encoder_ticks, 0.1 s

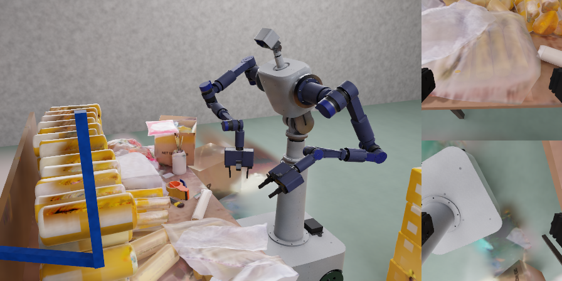R joints -2 111 -4 -64 67 86 24, 359 74 132, 0 -1 -100, 89 -46 0, 82. L joints 101 92 -77 -130 22 37 -15, 396 427 223, 88 0 -47, 1 -100 1, 82. Base. Head 0 49. Camera 1130 1677 975, -34 -88 -34, -93 36 0
2027,3311,2008,1316,2809,3022,2326,82,3195,3098,1172,563,2294,2465,1877,82,0,0,2048,2047,2609

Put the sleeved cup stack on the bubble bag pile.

2027,3311,2008,1316,2809,3022,2326,82,3195,3098,1172,563,2294,2465,1877,82,10,2,2048,2048,2608
